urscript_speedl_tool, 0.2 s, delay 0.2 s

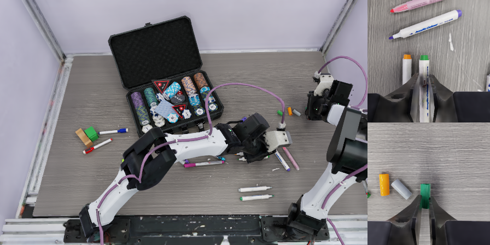R 441 920 574, 0 72 69, 100 0 0, 11. L 237 910 395, 71 70 9, 11 1 -99, 12. Camera 951, -3 86 50, 100 3 0

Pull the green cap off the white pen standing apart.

speedl(in_tool([-0.019, 0.000, 0.020, 0.00, 0.00, 0.00]), a=5) # right
rq_move(255) # right
speedl(in_tool([-0.011, 0.001, 0.015, 0.00, 0.00, 0.00]), a=5) # left
rq_move(254) # left
